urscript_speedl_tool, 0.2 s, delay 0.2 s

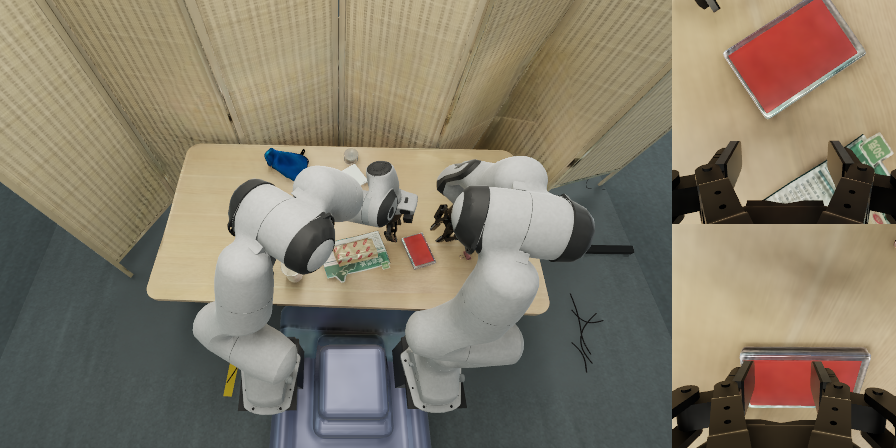R 342 1103 548, -38 92 -11, 28 0 -96, 40. L 193 1083 549, 26 96 -10, -29 -2 -96, 60. Camera 1173, -1 88 47, 100 1 0

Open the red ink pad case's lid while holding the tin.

speedl(in_tool([0.000, 0.000, 0.000, 0.00, 0.00, 0.00]), a=5) # right
rq_move(134) # right
speedl(in_tool([0.001, -0.002, -0.004, 0.00, 0.01, 0.00]), a=5) # left
rq_move(75) # left
